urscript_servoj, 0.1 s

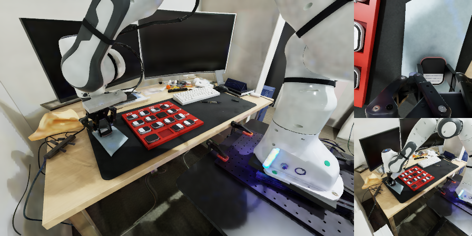R joints 35 40 -1 -102 -1 141 25, 544 365 17, -1 0 -100, -14 99 0, 41. Camera -3 475 368, 61 -60 -52, -70 -72 1
servoj([0.6129, 0.6958, -0.0253, -1.7723, -0.0108, 2.4641, 0.4422])
rq_move(138)

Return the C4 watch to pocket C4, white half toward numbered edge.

servoj([0.6151, 0.6696, -0.0276, -1.7833, -0.0096, 2.4486, 0.4502])
rq_move(175)
